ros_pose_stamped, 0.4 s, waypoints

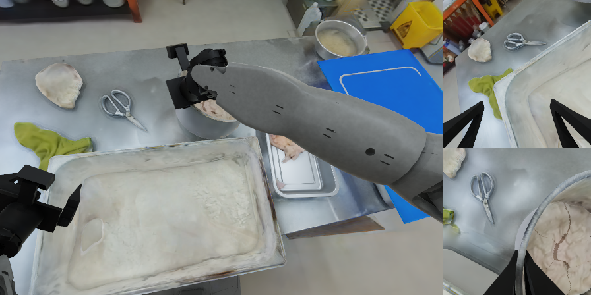R 667 -32 187, 40 32 -86, 41 -90 -15, 8. L 451 239 190, 79 -3 -62, -34 -85 -39, 89. Camera 321 -70 663, 37 -11 -92, -8 -99 8
right_pose: {position: {x: 0.6672, y: -0.0324, z: 0.1870}, orientation: {x: -0.946, y: -0.185, z: -0.236, w: 0.125}}
right_gripper: {position: 0.0076}
left_pose: {position: {x: 0.4509, y: 0.2393, z: 0.1899}, orientation: {x: -0.864, y: 0.251, z: -0.425, w: 0.104}}
left_gripper: {position: 0.0891}

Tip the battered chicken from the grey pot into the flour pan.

right_pose: {position: {x: 0.6778, y: -0.0370, z: 0.2020}, orientation: {x: -0.943, y: -0.186, z: -0.255, w: 0.110}}
right_gripper: {position: 0.0000}
left_pose: {position: {x: 0.4509, y: 0.2390, z: 0.1899}, orientation: {x: -0.864, y: 0.251, z: -0.425, w: 0.104}}
left_gripper: {position: 0.0889}
